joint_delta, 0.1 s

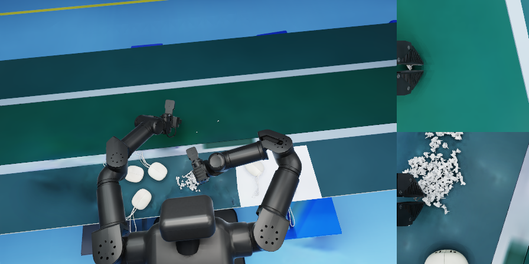R joints -90 -38 117 -126 -154 10 -66, 273 -73 49, 0 -1 -100, 29 -96 1, 7. L joints -84 14 -108 -52 119 36 26, 643 41 21, 42 -13 -90, -29 -96 0, 9. Camera 51 -48 1270, 37 -2 -93, -11 -99 -2

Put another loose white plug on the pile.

R510531496535497500508493 L495500502501507510502491
